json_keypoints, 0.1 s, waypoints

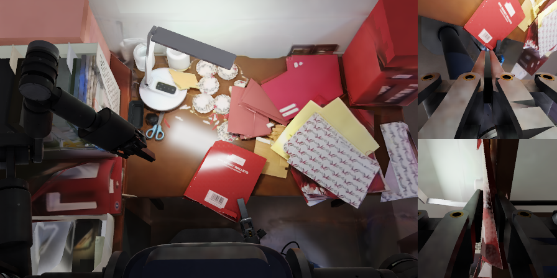R 252 -111 9, 98 22 0, 0 1 -100, 12. L 323 144 334, -12 -48 -87, 33 -85 42, 0. Camera 54 0 1205, 34 -1 -94, -2 -100 0
{"right": {"points": [134.7, -136.8, 8.1, 251.8, -111.0, 24.4, 251.9, -110.8, -7.3]}, "left": {"points": [337.5, 201.3, 438.3, 326.2, 135.5, 338.1, 319.7, 152.4, 329.7]}}

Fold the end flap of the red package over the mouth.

{"right": {"points": [134.8, -137.2, 8.8, 252.0, -111.1, 40.9, 251.7, -110.6, -23.7]}, "left": {"points": [337.7, 202.0, 437.9, 326.1, 135.7, 338.0, 319.6, 152.6, 329.5]}}
